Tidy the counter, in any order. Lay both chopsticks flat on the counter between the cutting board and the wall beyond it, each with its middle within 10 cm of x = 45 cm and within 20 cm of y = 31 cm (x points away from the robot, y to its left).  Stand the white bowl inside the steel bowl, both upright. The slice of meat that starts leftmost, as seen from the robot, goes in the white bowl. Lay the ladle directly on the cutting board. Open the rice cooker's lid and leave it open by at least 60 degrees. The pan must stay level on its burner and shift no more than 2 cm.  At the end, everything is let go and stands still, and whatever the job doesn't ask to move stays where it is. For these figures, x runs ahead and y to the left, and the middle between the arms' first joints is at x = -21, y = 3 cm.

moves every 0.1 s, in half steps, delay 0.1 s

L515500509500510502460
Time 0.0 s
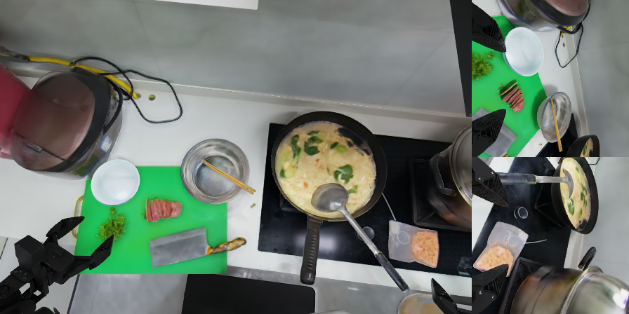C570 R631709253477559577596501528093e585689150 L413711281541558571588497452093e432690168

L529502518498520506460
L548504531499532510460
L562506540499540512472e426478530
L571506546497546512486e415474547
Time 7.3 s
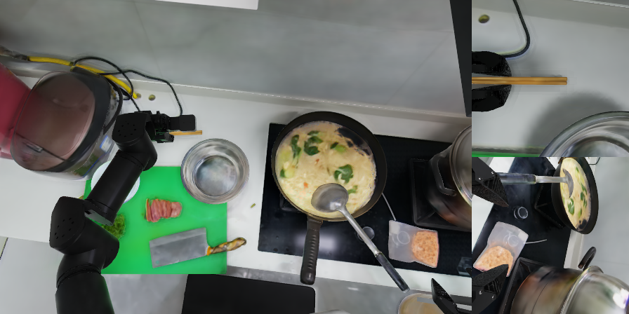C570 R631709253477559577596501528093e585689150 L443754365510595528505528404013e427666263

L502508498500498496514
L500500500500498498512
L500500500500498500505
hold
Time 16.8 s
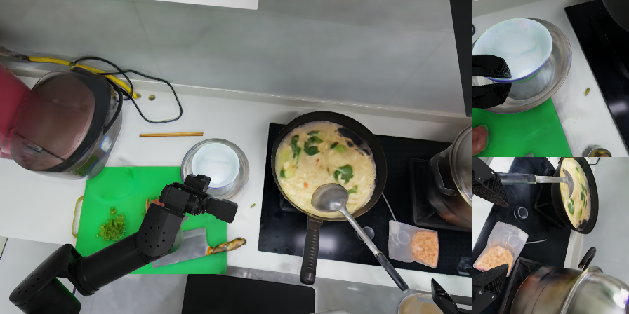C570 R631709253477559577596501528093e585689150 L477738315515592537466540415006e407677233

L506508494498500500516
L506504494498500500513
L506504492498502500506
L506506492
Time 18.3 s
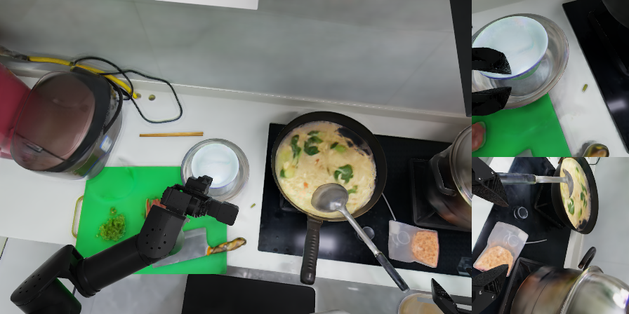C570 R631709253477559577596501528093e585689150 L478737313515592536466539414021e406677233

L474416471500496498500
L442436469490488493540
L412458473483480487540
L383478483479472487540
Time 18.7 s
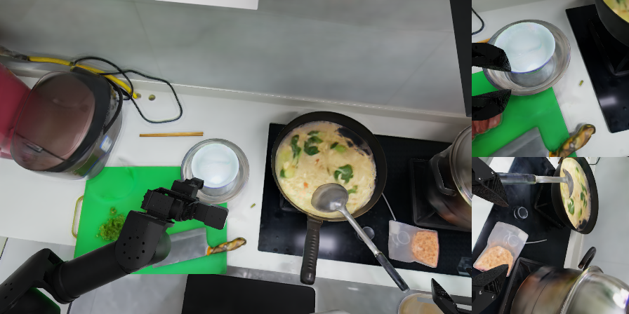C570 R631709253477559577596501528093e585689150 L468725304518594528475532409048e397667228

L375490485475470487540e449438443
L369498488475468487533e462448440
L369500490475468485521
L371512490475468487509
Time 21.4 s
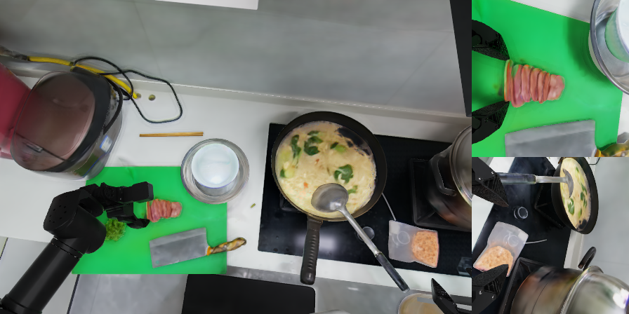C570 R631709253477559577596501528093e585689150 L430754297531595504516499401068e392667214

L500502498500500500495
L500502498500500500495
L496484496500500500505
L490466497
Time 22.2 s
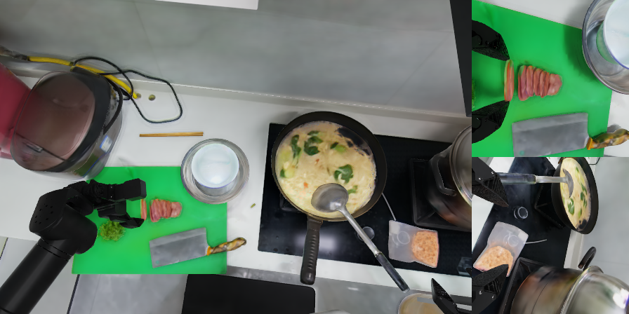C570 R631709253477559577596501528093e585689150 L428742296531595504517499401068e389661212

L504436508
L502452508
L502476502
L500488502
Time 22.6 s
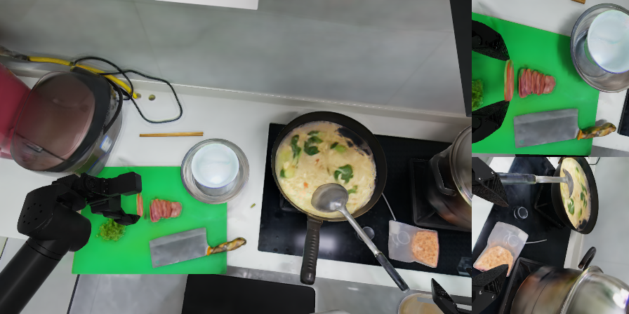C570 R631709253477559577596501528093e585689150 L429731297531595504516499401068e388657212

L500496500
hold
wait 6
L523496515500504500500
L546492529498506502500
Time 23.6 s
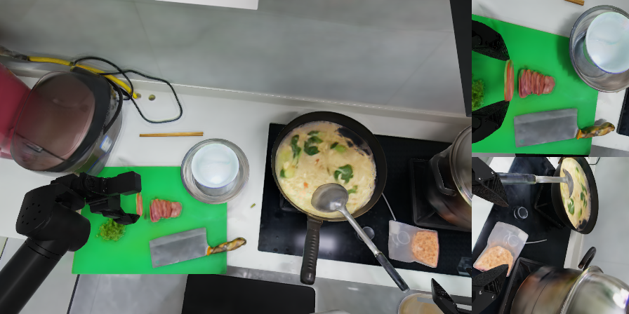C570 R631709253477559577596501528093e585689150 L430730297531595504516499401068e388657214

L573488548500508506500
L594486559500512506500
L612484565500516504500
L620484569500514504500
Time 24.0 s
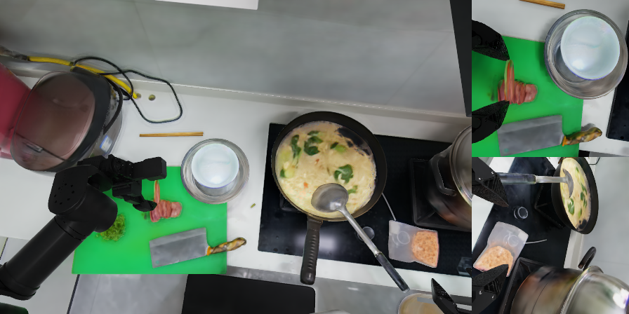C570 R631709253477559577596501528093e585689150 L444727307527596502510499400068e393660229

L622482571500514504500
L622482571500516504500
L614492567498514506500
L610502564498512506500e592490591
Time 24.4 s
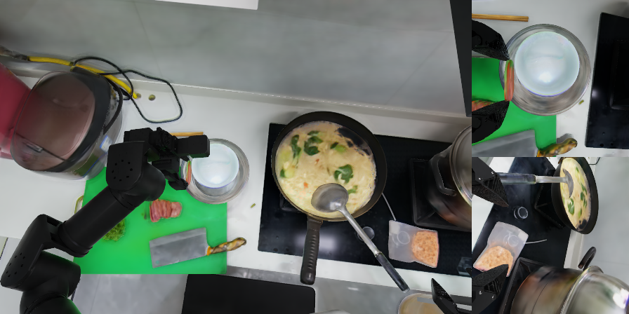C570 R631709253477559577596501528093e585689150 L467724321524597499500499400068e410667250

L581540543500508504500e567496556
L550570525500506504500
L522582503
L514574497
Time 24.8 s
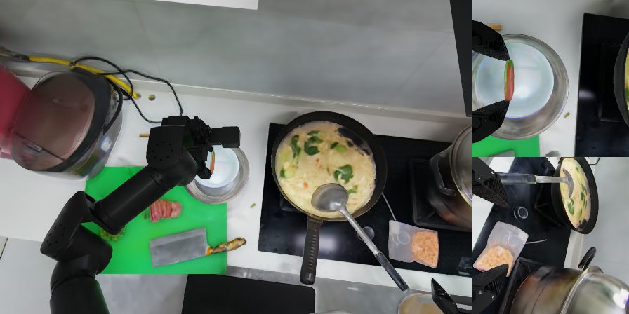C570 R631709253477559577596501528093e585689150 L482732329521598498495499400068e423668260

L506556496
L506544494
L504524496500500500514
L500510496500500500510
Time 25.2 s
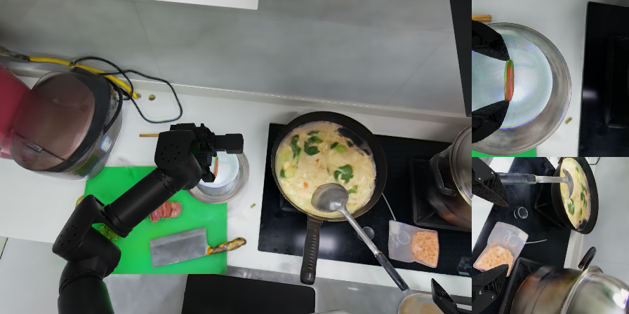C570 R631709253477559577596501528093e585689150 L483742329521598498495499400069e426671259

L500504498500500500507
hold
hold
hold
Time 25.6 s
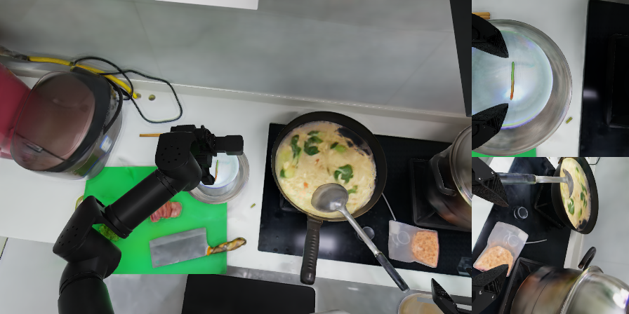C570 R631709253477559577596501528093e585689150 L483742329521598498495499400077e426672259

hold
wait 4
R494502502496498508460 L496474500
R490504505491496517460 L490448501
R483504511486494527460 L484414505
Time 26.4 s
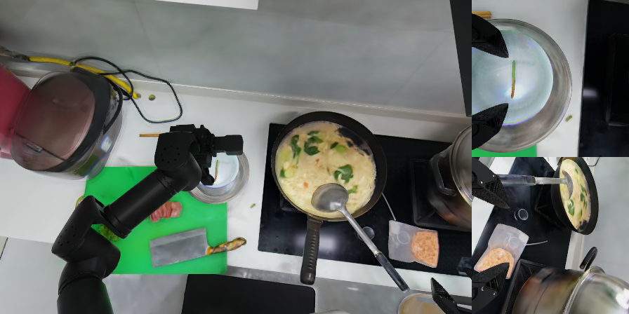C570 R630710253473560575596508528071e589688151 L482738328521598497495498400077e424670259

R479504513484492535470e581482519 L480394505502502500500
R477504515482490539485e588478525 L496384496508516496460
R479508513478490541493 L513384483514526493460
R475506516478490541500 L532408468515538491466e458458494
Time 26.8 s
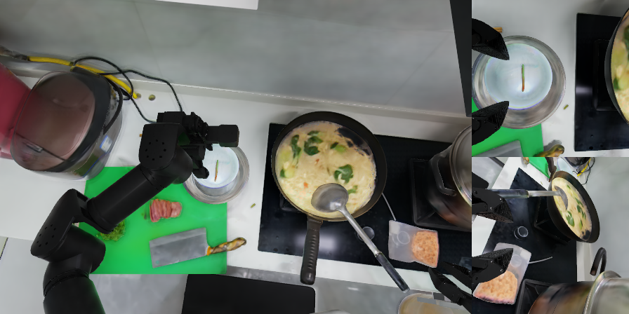C570 R626711256454560566589534531043e603685155 L481720326522597497488500401061e419664260

R475506516480490541500 L546428461515544489484e462462494
R477508515480490541500 L545440455515546491495
R477508515478492541500e564466540 L549440455515546491500
R477508515478492541500e564462540 L550438457515546489500
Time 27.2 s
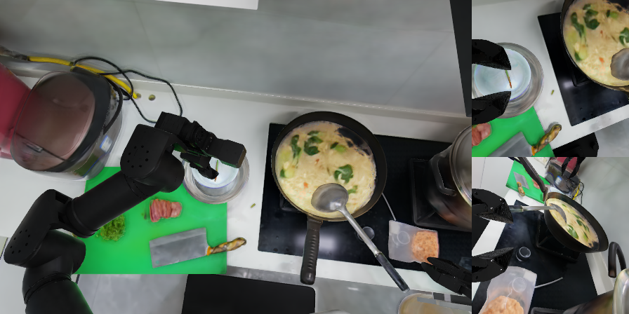C570 R621712259432551554571564529042e616681165 L491705318529596499458512410036e413658259

R479510511478490541500 L550438457515546489500
R477510511476490541500 L548440457517544489500e488474503
R477508513476492541500 L550440457517544489500e490472507
R477508515478492541500 L546442457515546491500
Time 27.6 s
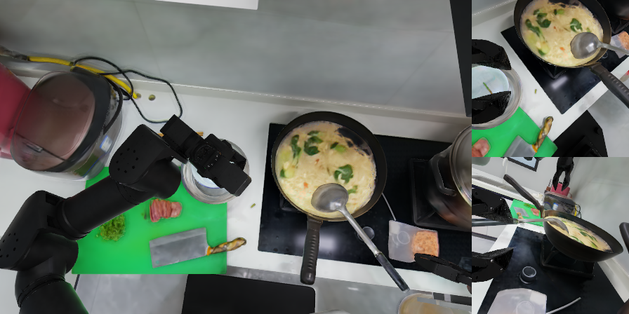C570 R616713261416535541546586522042e627675175 L502693308537593498432526431036e411655259

R477508515479490543500e540466566 L549442455515546489500
R475508516478490541500e534466572 L550442459513542489500
R481514511476492537500 L546446463513540489500
R451510519480492533500 L535458474512530491500e511480517
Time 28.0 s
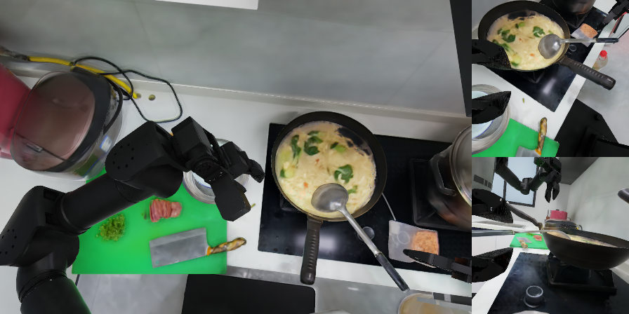C570 R611714264406512532516598510042e633671188 L512682299543590494417537459036e412652261

R427510526485494525500 L523470483508520496500e505476514
R431502522493496516500 L508488494504510500500
R447502515498498506500e498504502
R472496508e506492498
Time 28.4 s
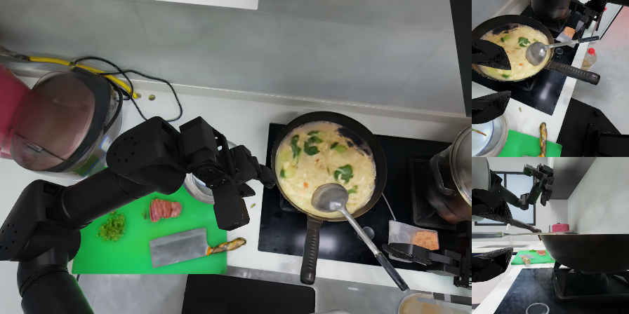C570 R599715268404500528500600501042e630675196 L516677296545589493414541472036e414650263

R494500498
hold
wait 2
R476500505
R455502513
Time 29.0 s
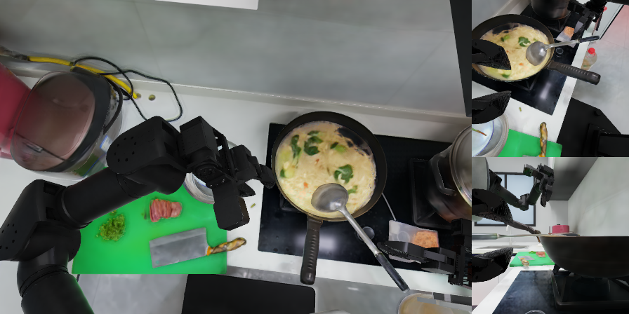C570 R596715269404500528500600501042e630674196 L516677296545589492413541472036e414650263

R443496517
R443494517e488516497
R455494515e496506496
R468498508
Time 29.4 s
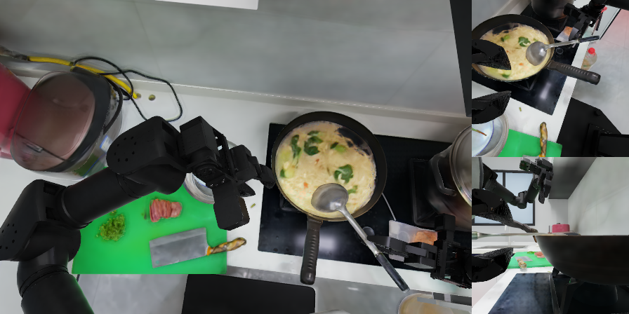C570 R585715272404500528500600501042e627678195 L516677296545589492413541472036e414650263

R482500505500500500460
R494496502500500500460
R500496500500500500469
R500496500500500500489
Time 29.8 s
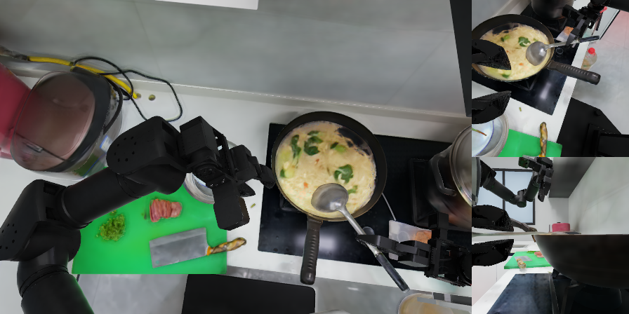C570 R582715273404500528500600501006e627679195 L516677296545589492413541472036e414650263

hold
hold
hold
R498476502
R496450506
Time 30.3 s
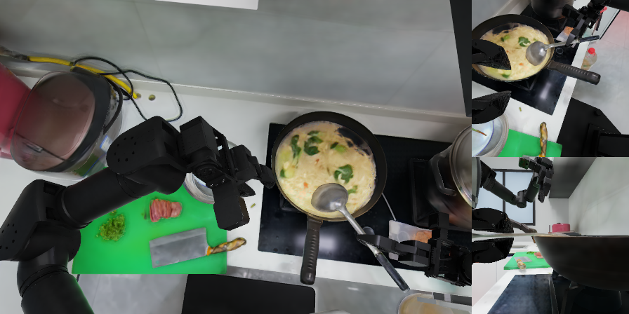C570 R582714273404501528501600500006e628678195 L516677296545589492413541472036e414650263

R495410512e522474495
R493380518e544448493
R481374517506502498496
R461378518506504494496
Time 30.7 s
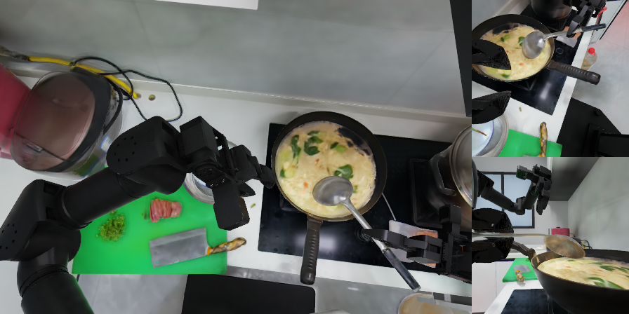C570 R580698275404501528502600501005e631673193 L516677296545589492413541472036e414650263

R421406515507508488496e539436446
R389434515511514481496e530444432
R361484490507510480496
R363510488509510479496
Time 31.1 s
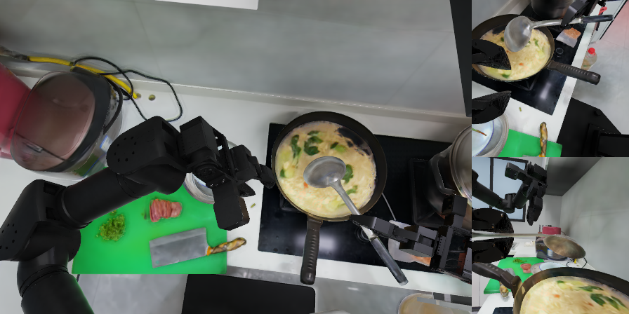C570 R564683281408511537514599507005e636666184 L516677296545589492413541472036e414650263

R368504496513512481496
R368500500513512481496
R372500498511510483496
R378498499513508483496
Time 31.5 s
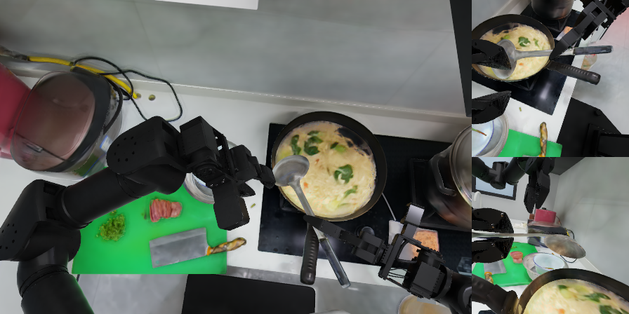C570 R538687282416524548532594511005e629674178 L516677296545589492413541472036e414650263

R406492498509506489496
R430486496508504496496
R466492500
R486490499
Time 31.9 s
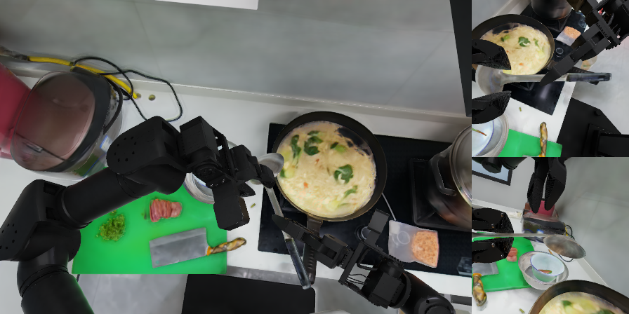C570 R522688282421528554541590514005e620683179 L516677296545589492413541472036e414650263

R498492502
R498492502
R498492502
R498492502
R498494500
R498496500
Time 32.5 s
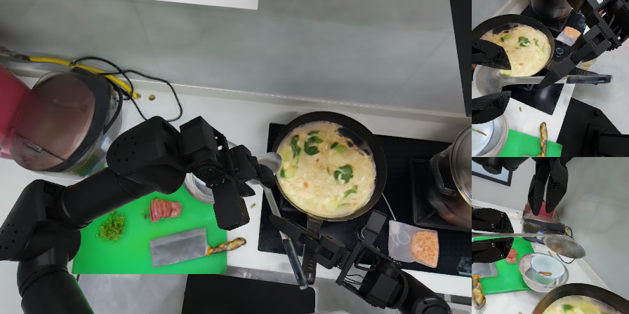C570 R521688282420528554541590514005e620684179 L516677296545589492413541472036e414650263

hold
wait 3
L510518499
L518536501500498500500
L522552497
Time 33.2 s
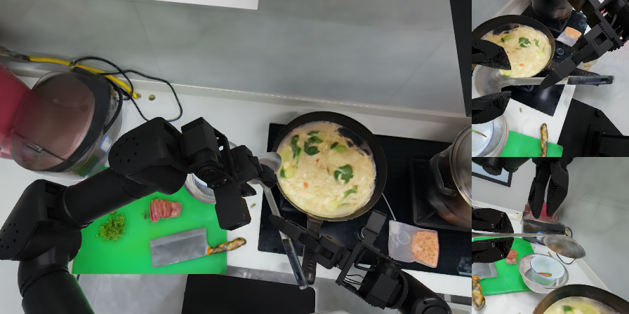C570 R521687282420527554541590515005e620684179 L518680296545589493414542471036e414651263

L524556497498498500500
L522550495
L518540495
L514530497
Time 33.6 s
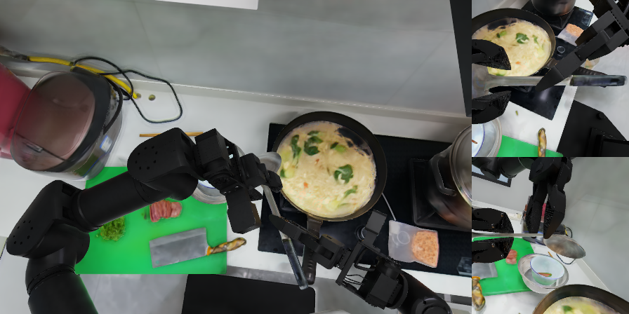C570 R521687282420527554541590515005e620684179 L521688296545589493414542470036e416654263

L512526497
L506516498498500500464
L502506498498500500464
L500502500500498500474
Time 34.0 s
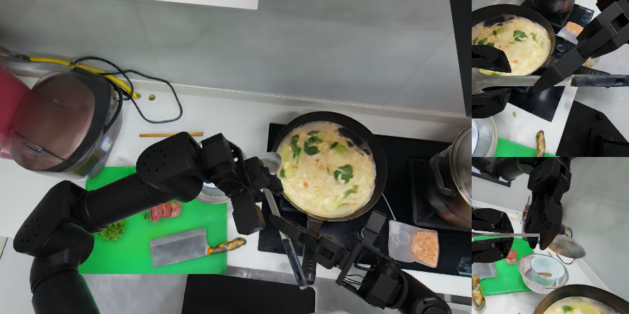C570 R521687282420527554541590515005e620684179 L523692296545589493414541470021e417656263

L500500498500500500484
L502500498500500500484
L502500498500500500484
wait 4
R500500500500500500531
R500500500500500500531
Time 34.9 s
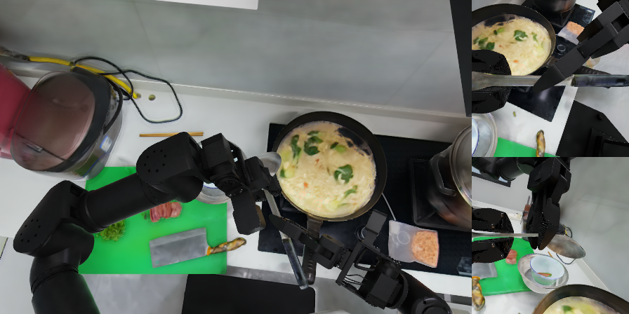C570 R521687282420527554541590515007e620684179 L523692296545589493414541470016e417656263

R500502500500500500525
R502502500498500500510
hold
R502504500
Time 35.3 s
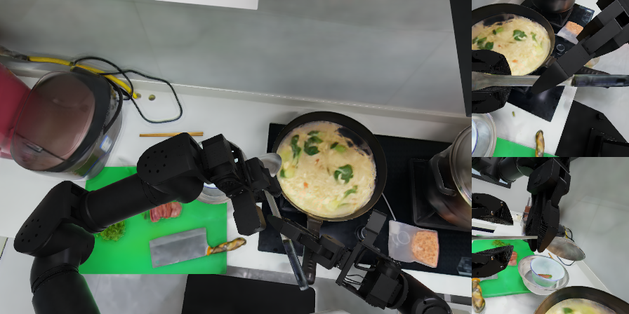C570 R521687282420527554540590515035e620684179 L523693295545589493414541470016e417656263

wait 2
R521496487 L474510498
R541488474 L450522495
R562482462502502498500 L409538493500498504490
R574484460500504498500 L387544493500498506490
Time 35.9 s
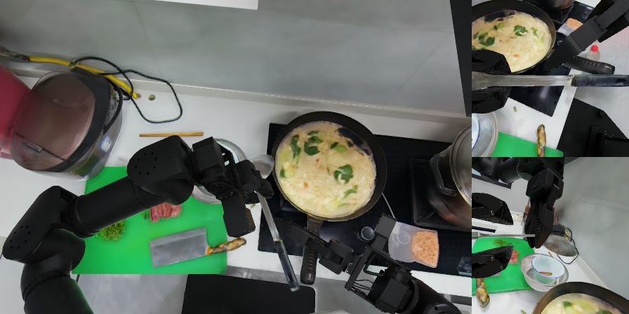C570 R527685278420527554540590515035e623679174 L517696294545589493414541470016e412655259

R582490465500510498500 L370542500501498510490
R586494471500514498500 L366536504501498514490e440480437
R591498475498516500500 L362532510501496516490e450478441
R593500478498518500500 L364532512501496516490
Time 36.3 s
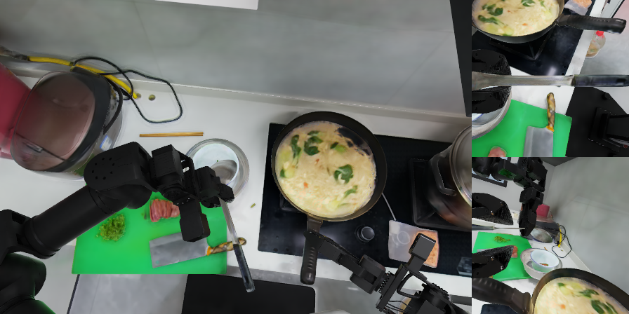C570 R543683271424527559542590512035e623669158 L491703294538592494411535471016e398651247

R595502482500520500500 L361530514501496518490
R595502482500520500500 L361530514501496518490
R595502482498518498500 L361530514503496518490
R595500482498518498500 L360530512503496518490
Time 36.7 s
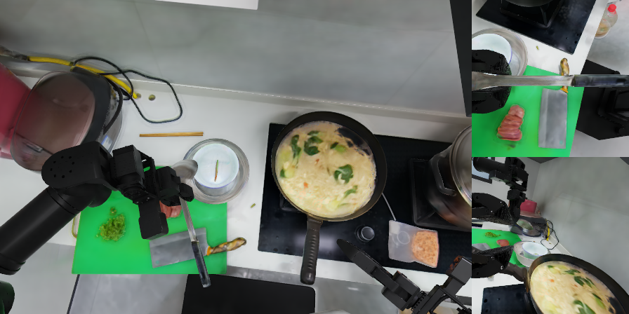C570 R561682267432527568542590507035e615665144 L464709296527596495408525471016e391644237

R595498484500520500500 L362530510501496518490
R593500482500520500500 L362530510501496518490
R575500486500514500500e482478475 L370544508501496516490
R557498489500510500500e493478482 L378556507501496516490
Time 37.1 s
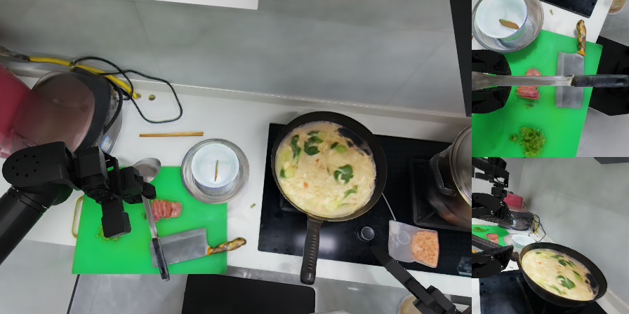C570 R579682264441527576543590502035e609661136 L437716298515599498405514471016e387639232

R530502494498506498500 L404574502499496516490e502520496
R510502497 L424584502499496514490e506532502
L454590501499498510490
L464592500501498510490
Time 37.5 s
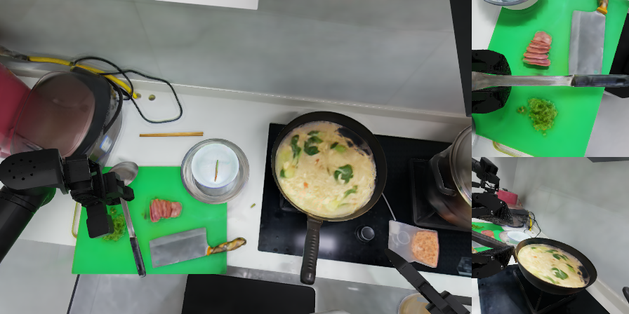C570 R585683262444528578544590499035e609658135 L418731300504600499405503469016e387642231

L478584497500498506490
L482576493498498506490
L490554497
L498538496
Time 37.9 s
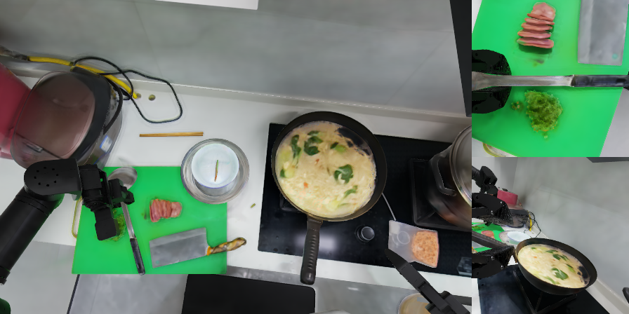C570 R584682262444528578544590500035e609658135 L414746300499600500405499469016e389648232

L498518498498498500521
L496508496498498500521
L496502496498500500518
L496502498500500500508
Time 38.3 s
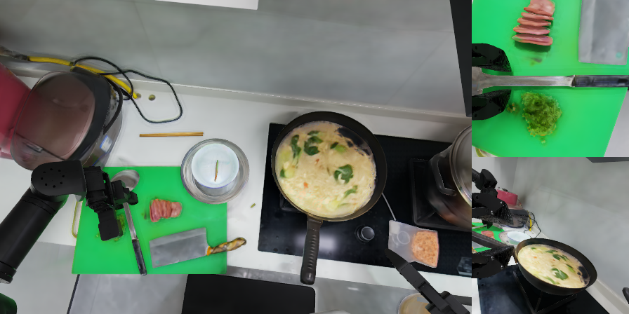C570 R584682262444528578544590500035e609658134 L414750300499600500405499468032e390650233

hold
L496502496
L498502496
hold
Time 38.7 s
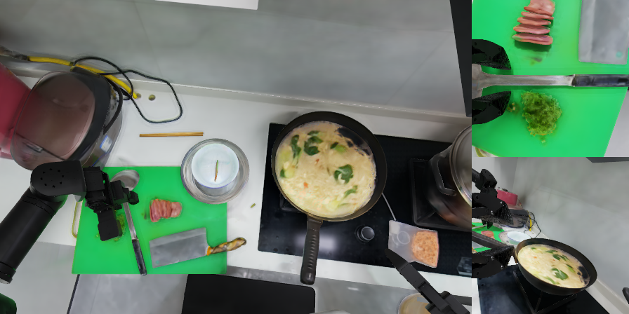C570 R584682262444528578544590500035e609658134 L414750300499600500405499468037e390650233

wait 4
L500474500
L500448500
L494418504504498498540
L492400506510494495540
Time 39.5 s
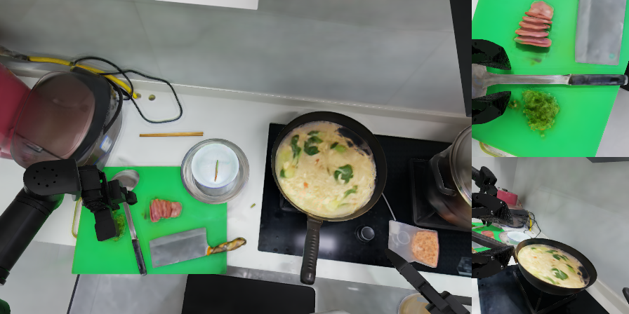C570 R584682262444528578544590500035e609658134 L414743299500600499405500468041e388645231

L479420511523484491540
L471450510533478484528
L460470496531476486517
L459478492529474486508
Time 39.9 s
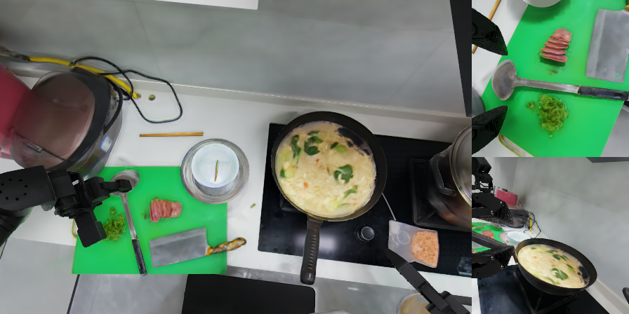C570 R584682262444528578544590500035e609658134 L411729303509598519411517457087e384627221

L463482490529474484500
L463484490531474482500
L465482492531472482500e512442465
L465482492531472482500e510458469
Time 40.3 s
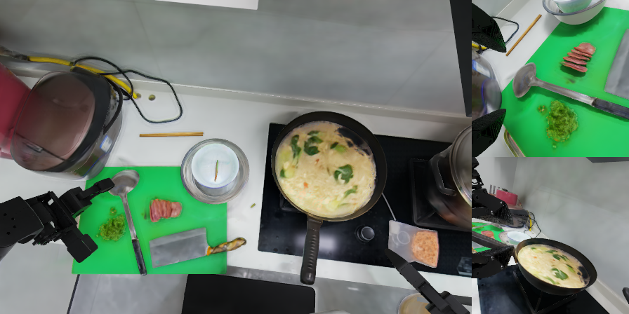C570 R584682262444528578544590500035e609658134 L404723305516587546425541449092e384610211

L467484492529474482500
L468486494531472480500
L468482498533472482500
L470484496531474482500
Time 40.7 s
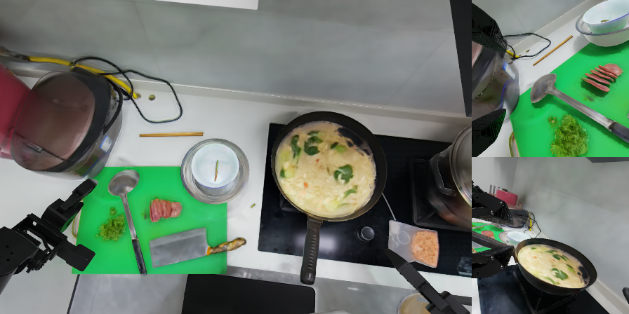C570 R584682262444528578544590500035e609658134 L397718306515570569442563449092e385606206

L472482498531474480500
L470482502533472480500
L474484502533474480500
L476484501533474478500
